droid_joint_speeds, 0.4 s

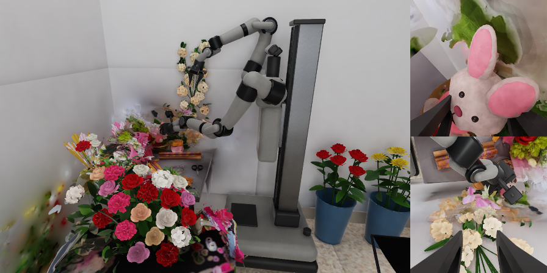R joints -24 162 38 -142 90 14 -49, 394 -148 427, 29 0 -96, 96 0 29, 34. L joints -21 -15 -38 -67 -4 28 -3, 594 -201 122, 69 -55 -47, -69 -70 -18, 51. Camera 131 1233 631, 13 -93 -34, -99 -14 0

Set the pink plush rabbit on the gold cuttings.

[0.00, 0.00, 0.00, 0.00, 0.00, 0.00, 0.00, 0.61, 0.06, 0.26, -0.12, -0.48, 0.16, 0.26, 0.06, 0.60]
